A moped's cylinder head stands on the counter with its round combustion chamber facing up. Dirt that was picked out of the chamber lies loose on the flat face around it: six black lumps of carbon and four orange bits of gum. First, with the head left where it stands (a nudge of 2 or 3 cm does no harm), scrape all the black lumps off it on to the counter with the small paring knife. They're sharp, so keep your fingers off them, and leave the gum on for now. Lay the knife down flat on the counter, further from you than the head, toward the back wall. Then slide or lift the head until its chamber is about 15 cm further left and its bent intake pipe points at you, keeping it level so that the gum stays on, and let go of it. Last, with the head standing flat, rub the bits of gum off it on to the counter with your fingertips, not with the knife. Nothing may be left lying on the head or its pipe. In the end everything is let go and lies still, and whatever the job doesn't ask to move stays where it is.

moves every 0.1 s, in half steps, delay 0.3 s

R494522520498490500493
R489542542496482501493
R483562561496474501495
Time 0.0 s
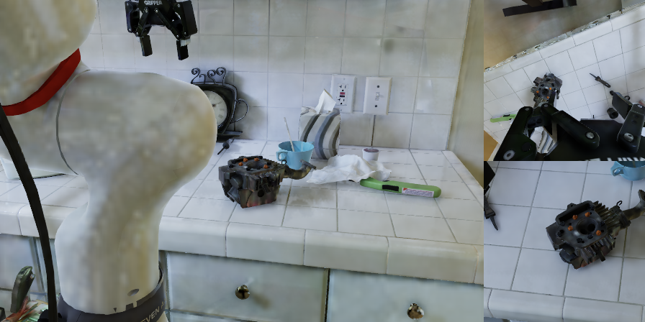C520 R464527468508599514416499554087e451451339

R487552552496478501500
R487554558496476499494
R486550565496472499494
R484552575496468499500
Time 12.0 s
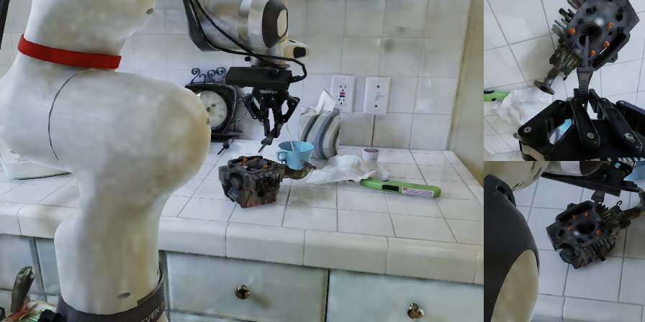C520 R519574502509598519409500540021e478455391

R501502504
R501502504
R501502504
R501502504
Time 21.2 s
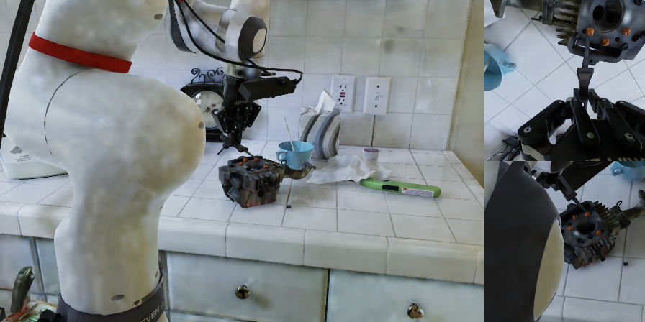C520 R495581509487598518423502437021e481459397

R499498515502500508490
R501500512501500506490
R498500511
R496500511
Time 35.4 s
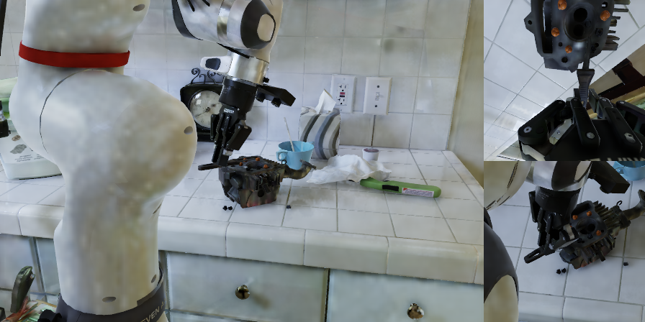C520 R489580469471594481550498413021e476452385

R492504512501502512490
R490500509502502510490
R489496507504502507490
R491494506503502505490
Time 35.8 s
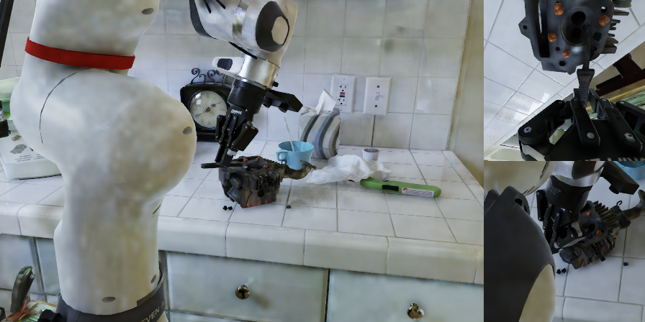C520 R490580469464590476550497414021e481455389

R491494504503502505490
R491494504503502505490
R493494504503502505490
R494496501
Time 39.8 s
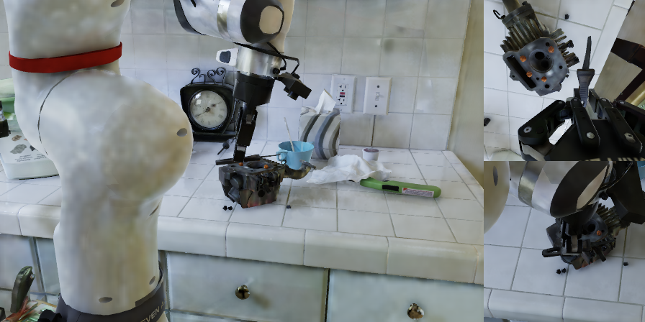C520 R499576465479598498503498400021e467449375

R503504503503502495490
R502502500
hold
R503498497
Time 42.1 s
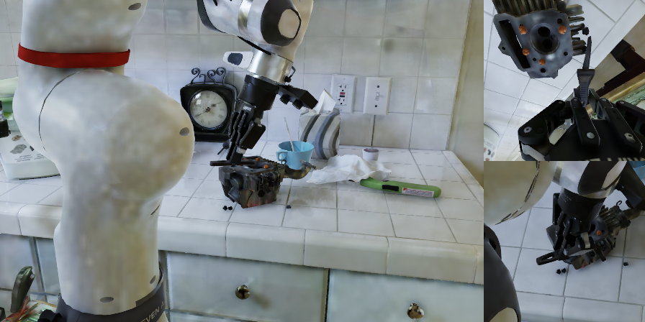C520 R495577464462591483535497406021e477452383

R505508503500492510490
R507504503500494508490
R505500505500494508490
R506498507502494508490
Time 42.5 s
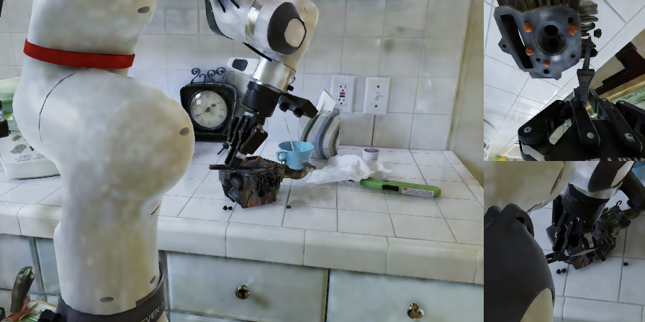C520 R495580465458589481539498408021e481454386

R504496507502494508490
R505498505502496508490
R509500502502496508490
R507500503500496508490
R503500503499496506490
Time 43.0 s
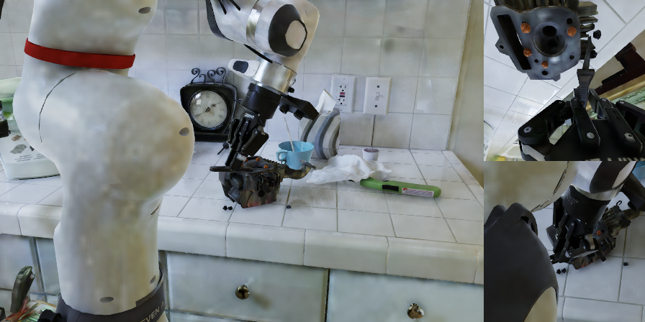C520 R495580465458589480540498408021e481454387

R501498504499496506490
R498498502499496506490
R498496502499496506490
R498496502499496506490
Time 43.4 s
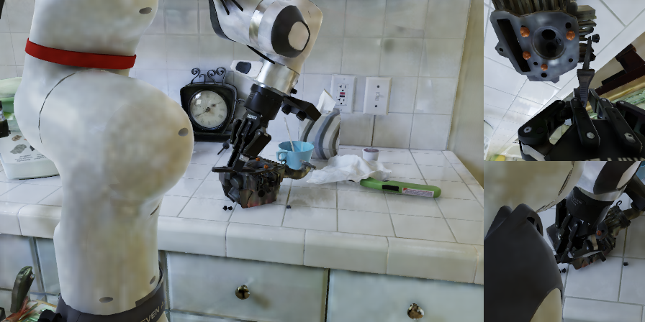C520 R496581465458589481540499408021e482454387

R501496504
hold
hold
hold
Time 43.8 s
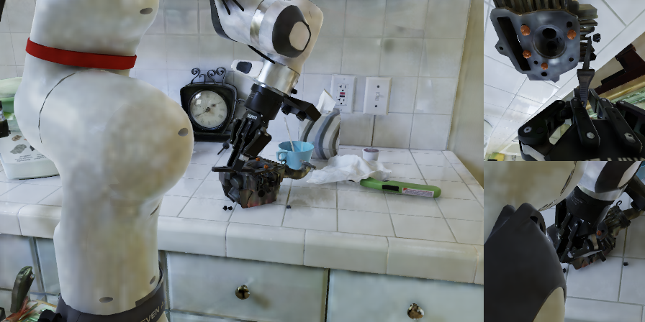C520 R496581464457588480541499409021e483454387

R496500501
R496500501
R496498499
hold
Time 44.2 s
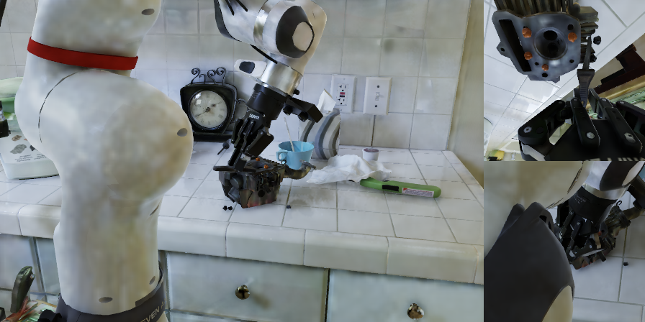C520 R497581465456587479542500409021e484455388

hold
hold
hold
R498506498502502498490
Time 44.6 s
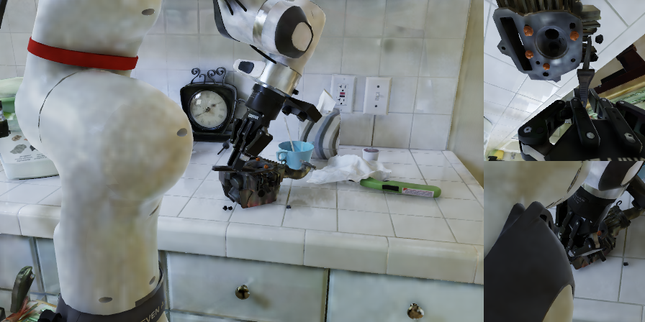C520 R496581465456587479542500409021e484455388

R498512498503502495490
R498518498505502493490
R498524498504502491490
R498528498506502488490
R498528498506502488490
R501524494504502489490
R504522491504502491490
R509520484502502491490
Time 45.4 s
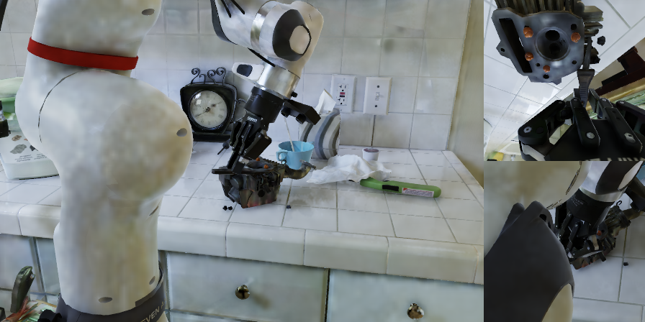C520 R496582465457588480542500409021e484455388

R512520479502502491490
R516520472502502491490
R521522465502502491490
R523522458501500494490
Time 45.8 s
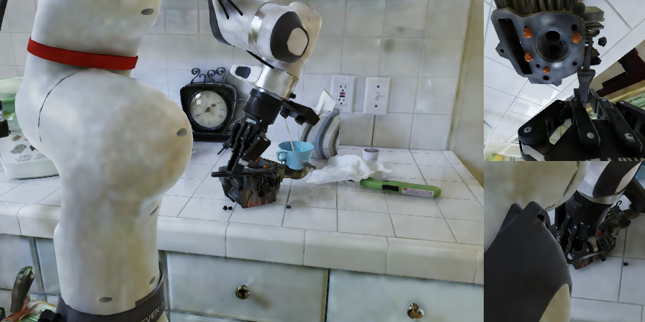C520 R496583465458589481542501409021e483455388

R525522455501500494490
R523492464503500493490
R518462469503498493490
R515450486505510487490
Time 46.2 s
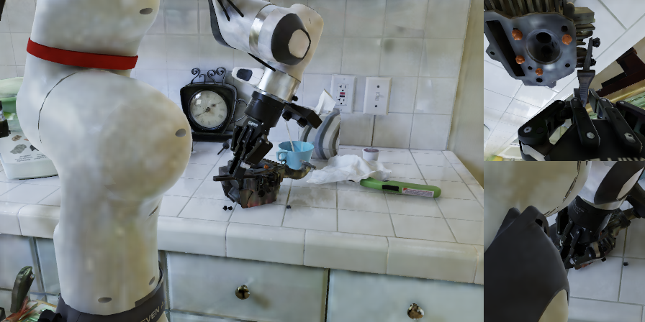C520 R497584463458589481541500409021e483454387

R514444497504522481490
R509456504505534478490
R503472505506538480490
R500486508506536482490
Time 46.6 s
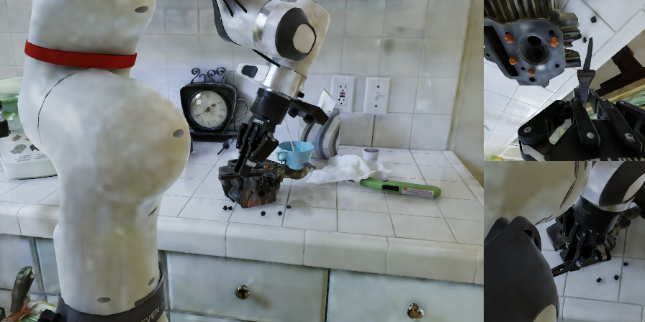C520 R500581461460590483540500408021e481453384

R498496511506534482490
R497498513506534482490
R498498517506534482490
R497496513505528485490
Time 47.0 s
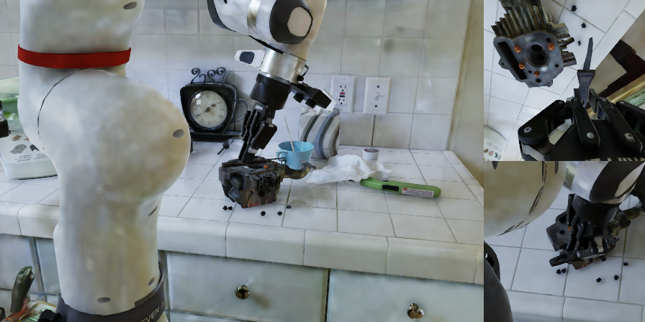C520 R502576462465593489526499403021e475451380

R495496507506520488490
R495498503505514493490
R496500501505510495490
R496502501505508495490
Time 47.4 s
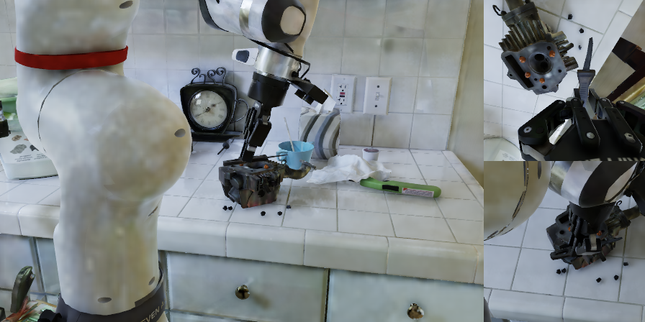C520 R502576465470595494513498401021e473450378

R496502501505508495490
R494500499503506495490
R496498499
hold
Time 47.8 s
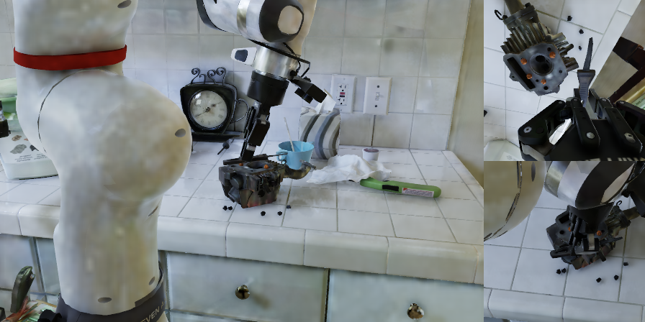C520 R502576465471596496510499401021e472450378

hold
hold
hold
hold
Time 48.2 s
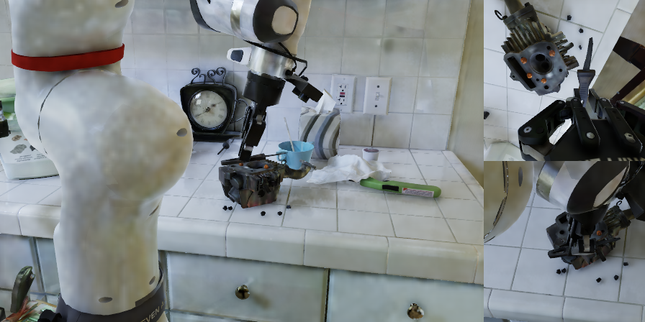C520 R501575465473596498508500400021e470449376

hold
hold
hold
hold
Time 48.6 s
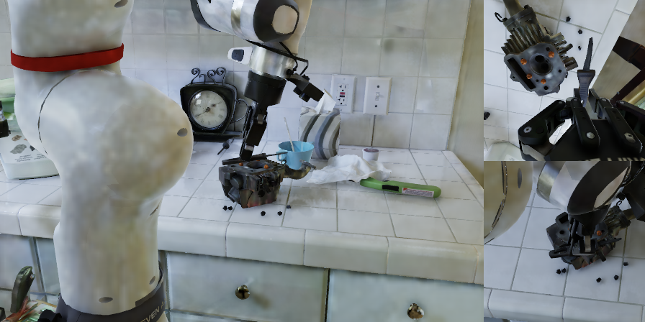C520 R502575465473596498508500400021e470449376

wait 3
R493504530500502502490
R483504559501506504490
R476504583501508504490
R472504601499510504490
R471506607499510504490
R474506609499510504490
R477508608498510502490
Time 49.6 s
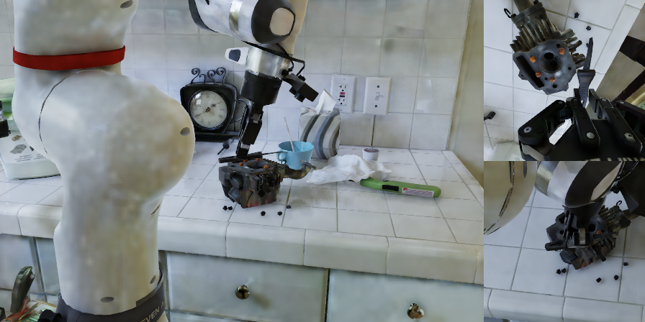C520 R499576471472596499505500400021e473450379

R479508607498510500490
R481508605498510500490
R481508605498510500490
R479510607498510500490
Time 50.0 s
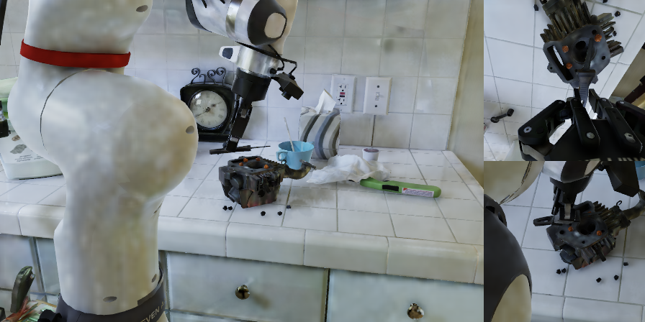C520 R494576485470595501500501400021e478453387

R481510605498510500490
R477520604498510500490
R474530602498510502490
R473536598498510502490
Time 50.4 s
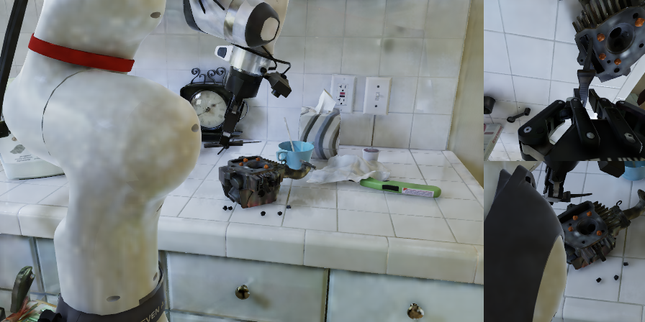C520 R489577499469595502495501400021e482458395

R472544595498510500490
R472548593498510500490
R472550591500510500490
R473554588500510500490
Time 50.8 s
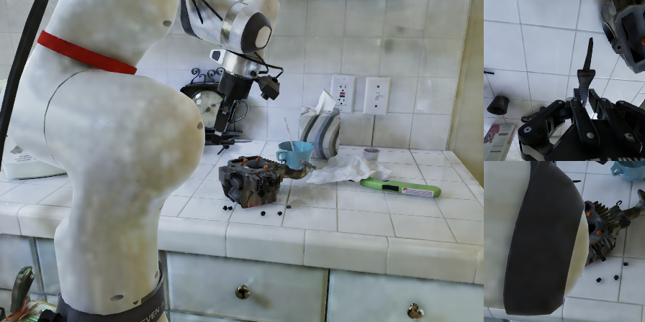C520 R484581511467594504489500401021e486464404

R475556588500510500490
R480554583500510498490
R492538563500508498490
R500540545
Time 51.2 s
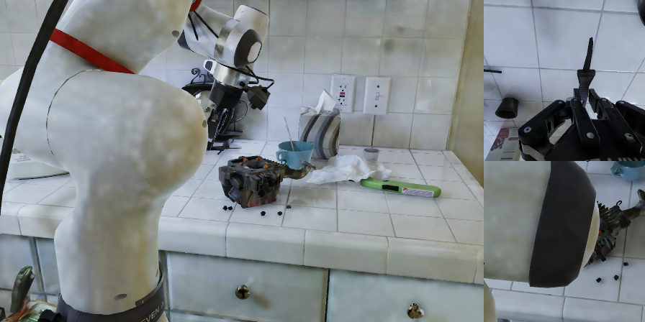C520 R478588523465594505485500401021e488472413

R509540531
R511542522
R510540518
R510534518
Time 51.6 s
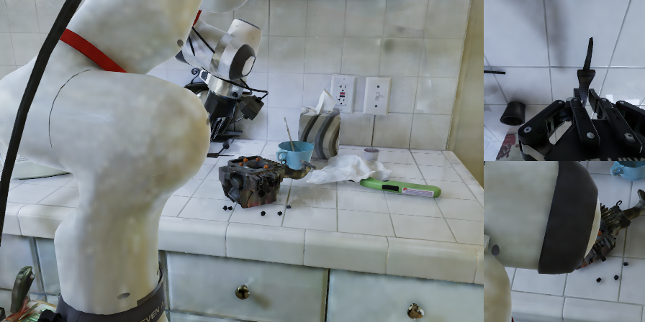C520 R474596530464593506481500402021e488479420

R510522516
R509516514
R511512514
R511514512
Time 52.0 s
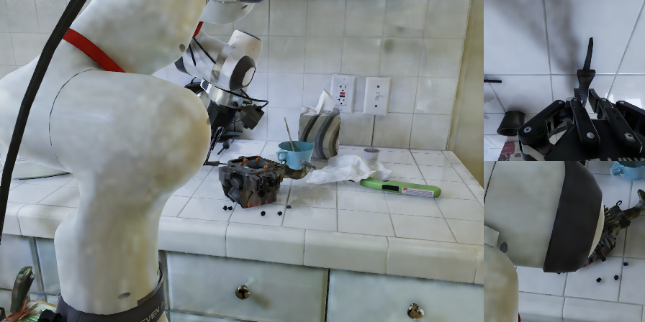C520 R474601531464593506481499402021e489483422

R511516512
R511518512
R511518512
R511512512
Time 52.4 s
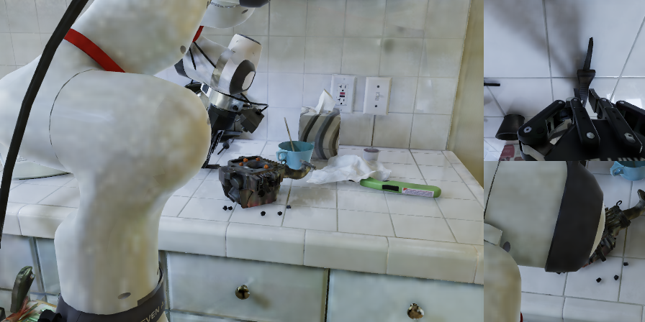C520 R474604531464593506480499402021e489484423

R511506512
R511506512501500494530
R510506510501500494530
R508506508499500496530
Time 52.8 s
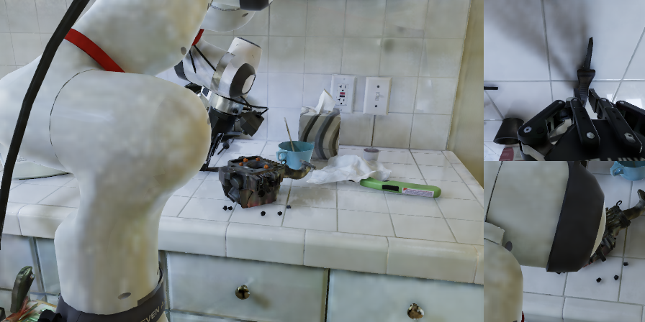C520 R474605531464593506480499402021e489485424

R505504505500500498521
R503500503500500500513
hold
R500496498
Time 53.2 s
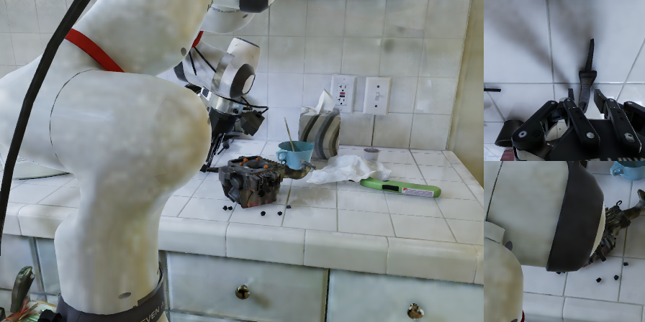C520 R475606532466594507481500402042e489486424

R500496498
R499498496
R499498496
R499498496
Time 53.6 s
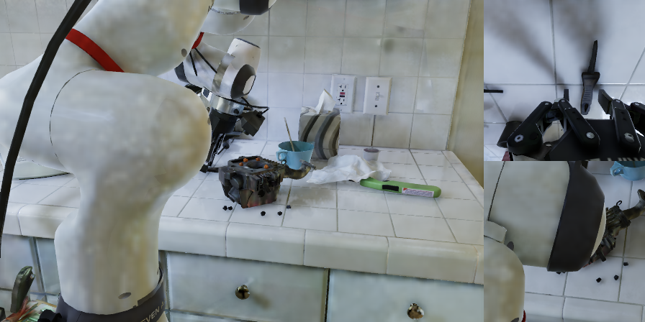C520 R475606533466594507481500402051e490486425

R499498496
R499498496
R499498496
R499498496
R499498496
R499498496
R499498496
R499498496
R499498496
R499498496
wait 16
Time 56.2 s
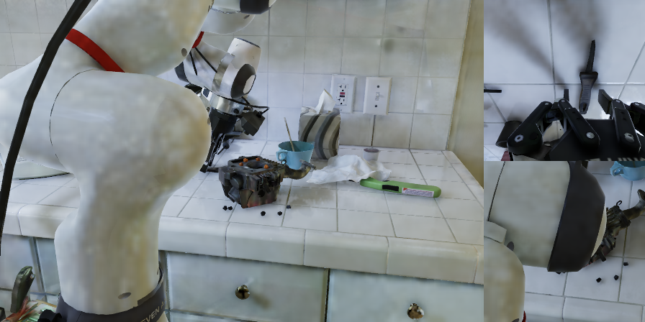C520 R475606532466594506481500402051e490486424

R500478502
R500458502
R498416490500498498500
R497384478500496498500
R495390452499492494500
R494410428498488492500
R494436409498484490500
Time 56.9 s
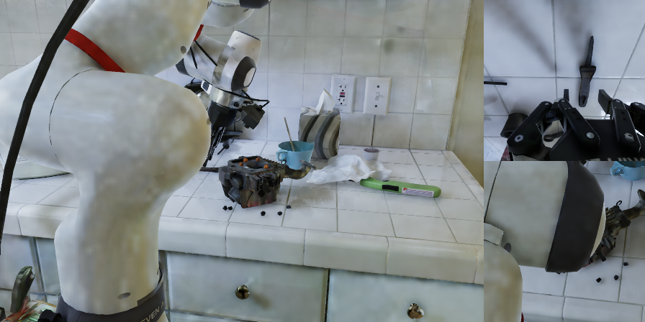C520 R475600533466594507482500402051e489483422

R495464425498486492500
R498472420498484492500
R500472418498482492500
R500466410500478490500
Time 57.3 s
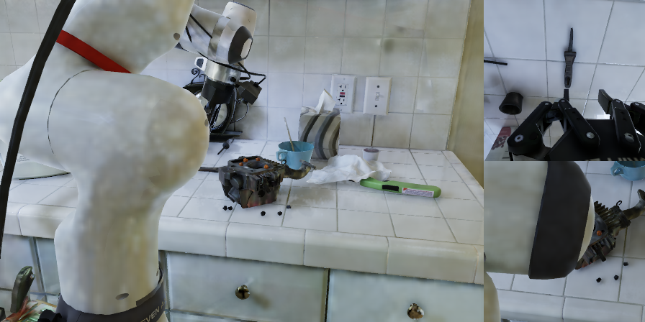C520 R474586525469595504487500401051e486472414

R500470430500484492500
R527470440502480491506
R554472451504476489506
R572474455504474489500
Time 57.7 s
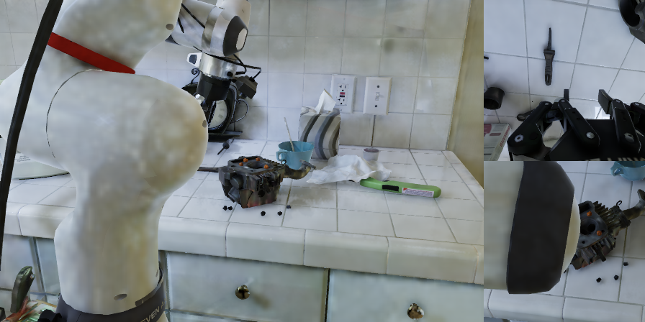C520 R473582513473596501495499400051e483465407

R587480470503474487506
R593486485504476489506
R598490496504476489500
R572492502503482493500
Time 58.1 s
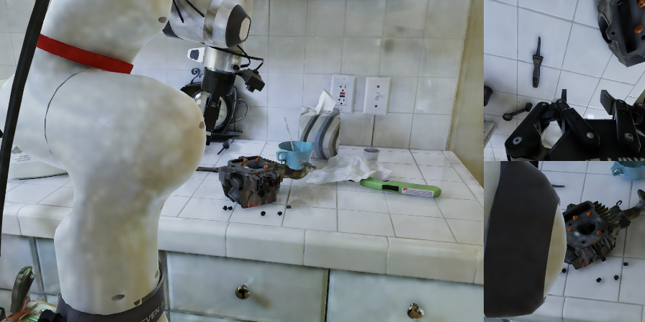C520 R480579505478597499505500400058e482460400

R576492507503480493506
R581488512502478491506
R594488515502476491500
R574490518503482493500
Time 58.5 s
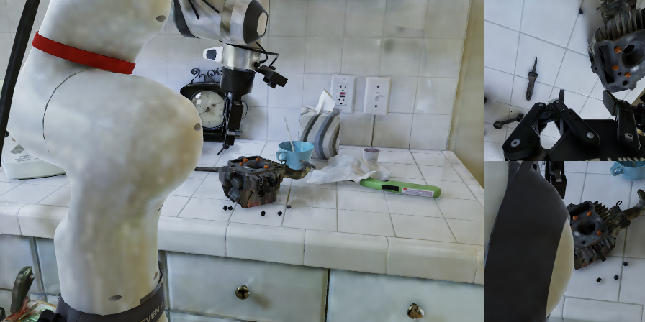C520 R493578502483599498514500401064e483459398

R579494521503482495506
R583498522503480493506
R596500523503478493500
R576502526501482496500
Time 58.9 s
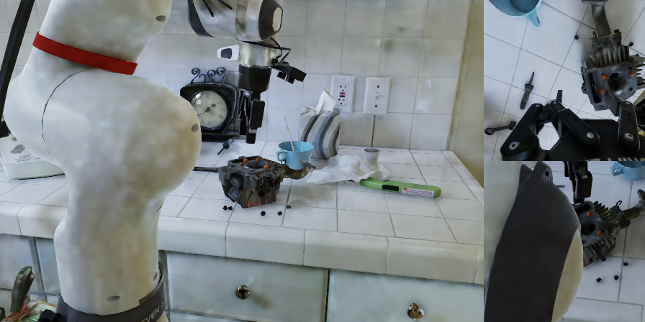C520 R504577500488599497523500403070e485460397

R580508525503482495506
R584512526503480495506
R592514526503478493500
R578512527503482495500
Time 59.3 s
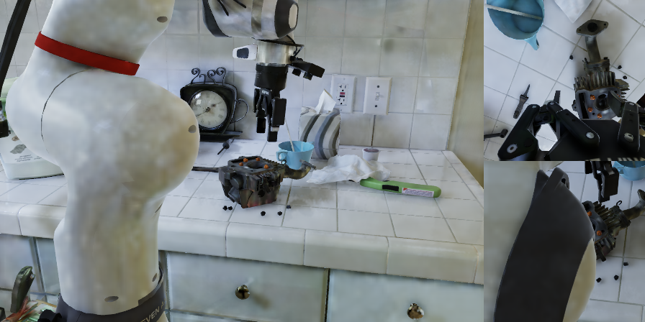C520 R516576499492600497530500405076e487460397

R570514529505484497506
R562514531505486497506
R559512532505486497505
R555512533505488497500
